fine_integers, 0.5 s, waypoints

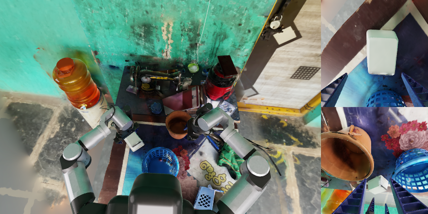R 458 -159 216, 12 28 -95, -99 2 -12, 46. L 457 184 128, 5 3 -100, 68 -74 2, 103. Camera 25 -50 1274, 50 3 -87, 4 -100 -1
45777,-15868,21577,-20182,20149,1637,4609,45661,18427,12844,-29208,-11397,-921,10309

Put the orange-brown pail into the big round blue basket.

46878,-15519,21469,-20228,20149,1359,4630,46715,18382,12349,-29165,-10988,-1323,10322
